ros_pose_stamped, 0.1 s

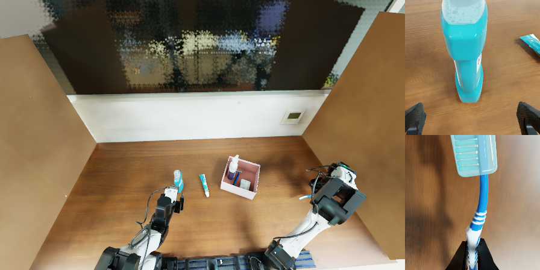R 269 -590 60, 4 -5 -100, -98 -17 -3, 8. L 296 172 88, 86 -18 -48, -21 -98 0, 72. Camera -64 55 897, 70 -4 -71, -5 -100 1
right_pose: {position: {x: 0.2689, y: -0.5903, z: 0.0600}, orientation: {x: 0.764, y: -0.644, z: 0.032, w: 0.008}}
right_gripper: {position: 0.0084}
left_pose: {position: {x: 0.2961, y: 0.1722, z: 0.0879}, orientation: {x: 0.855, y: -0.088, z: 0.509, w: 0.054}}
left_gripper: {position: 0.0719}

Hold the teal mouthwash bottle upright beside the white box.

right_pose: {position: {x: 0.2698, y: -0.5922, z: 0.0673}, orientation: {x: 0.764, y: -0.644, z: 0.041, w: 0.011}}
right_gripper: {position: 0.0035}
left_pose: {position: {x: 0.2955, y: 0.1722, z: 0.0879}, orientation: {x: 0.856, y: -0.089, z: 0.507, w: 0.055}}
